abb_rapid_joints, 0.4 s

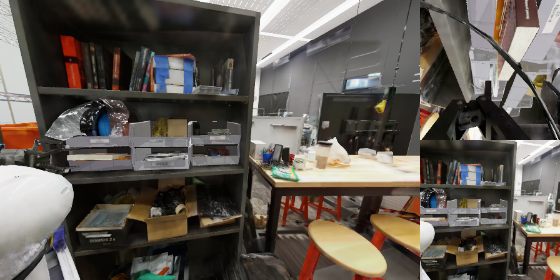R joints 31 -93 94 -169 22 137 155, 320 -177 124, 3 -98 -21, 18 -20 96, 60. Camera -356 -54 291, 53 -82 -20, -84 -54 0
MoveAbsJ [31.1,-92.7,93.7,-168.5,22.3,137.0,155.3], vmax, fine, tool0;
g_MoveTo 60.1;

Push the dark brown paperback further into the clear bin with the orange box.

MoveAbsJ [30.9,-90.7,92.4,-168.7,18.6,138.1,147.7], vmax, fine, tool0;
g_MoveTo 20.3;
